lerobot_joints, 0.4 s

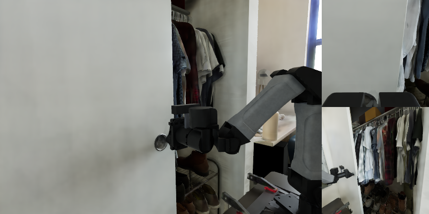R joints -9 91 46 43 57 2, 380 -202 194, 41 -91 -1, -91 -41 -1, 0. Camera 459 358 387, -10 -99 -11, -99 10 -3
{"j1.pos": -8.9, "j2.pos": 90.9, "j3.pos": 46.1, "j4.pos": 43.1, "j5.pos": 57.0, "j6.pos": 1.9, "grip.pos": 0}

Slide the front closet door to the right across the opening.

{"j1.pos": -19.8, "j2.pos": 84.9, "j3.pos": 39.5, "j4.pos": 43.9, "j5.pos": 55.6, "j6.pos": 0.3, "grip.pos": 0}
